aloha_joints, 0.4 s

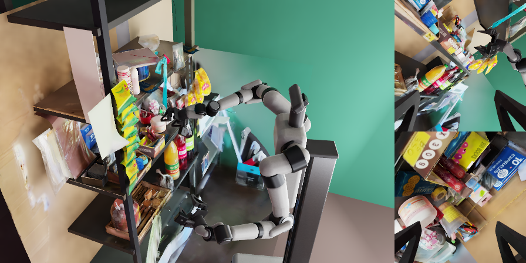R joints -36 67 -38 -127 -55 26 -54, 617 -242 157, 81 -14 -57, 56 51 66, 81. L joints 21 9 36 -125 39 71 -74, 459 194 36, 53 -83 16, -55 -20 81, 81. Torso joints 707. Base. Camera 283 1335 1197, 10 -82 -56, -99 -12 0
[0.365, 0.152, 0.625, -2.184, 0.681, 1.240, -1.289, 0.90, -0.636, 1.164, -0.655, -2.223, -0.967, 0.455, -0.948, 0.89, 0.707, 0.000, 0.000, 0.000]

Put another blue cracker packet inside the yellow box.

[0.365, 0.152, 0.625, -2.184, 0.681, 1.240, -1.289, 0.89, -0.452, 1.293, -0.459, -2.365, -0.622, 0.858, -0.641, 0.91, 0.707, 0.000, 0.000, -0.001]
